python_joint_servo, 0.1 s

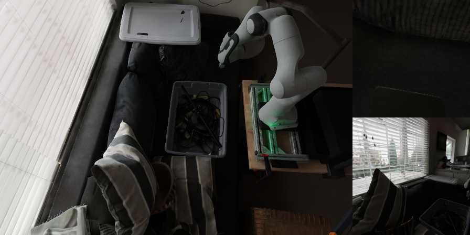R joints -67 62 1 -108 -8 180 -8, 250 -537 228, 8 -16 -98, -11 -98 15, 36. Camera 502 634 1547, 4 -45 -89, -100 -7 -1
arm.servo_j([-1.177, 1.077, 0.019, -1.882, -0.137, 3.137, -0.144])
arm.gripper.move(0.036)

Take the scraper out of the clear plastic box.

arm.servo_j([-1.174, 1.257, 0.011, -1.713, -0.136, 3.160, -0.146])
arm.gripper.move(0.029)
